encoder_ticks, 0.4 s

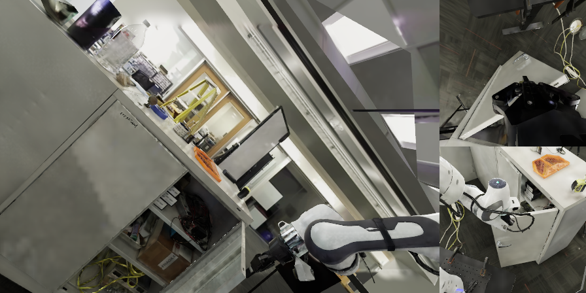R joints -10 -2 -13 -153 1 155 -13, 403 -165 -62, 7 -1 -100, 19 98 0, 0. Camera 359 524 189, 60 -80 -6, -52 -44 73
1933,2026,1904,306,2054,3815,1897,0

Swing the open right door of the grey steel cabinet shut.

1940,2032,1911,308,2060,3830,1910,0
